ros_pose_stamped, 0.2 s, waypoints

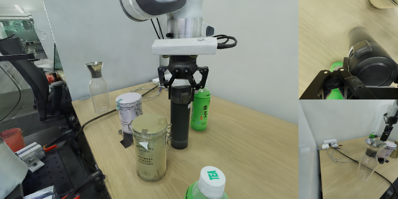R 483 -172 185, 1 0 -100, -50 87 0, 65. Camera 133 -426 380, 59 69 -42, 74 -67 -5
pose: {position: {x: 0.4829, y: -0.1725, z: 0.1854}, orientation: {x: -0.258, y: 0.966, z: -0.001, w: 0.002}}
gripper: {position: 0.0649}

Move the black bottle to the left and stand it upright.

pose: {position: {x: 0.4830, y: -0.1680, z: 0.2093}, orientation: {x: -0.257, y: 0.966, z: 0.000, w: -0.001}}
gripper: {position: 0.0252}
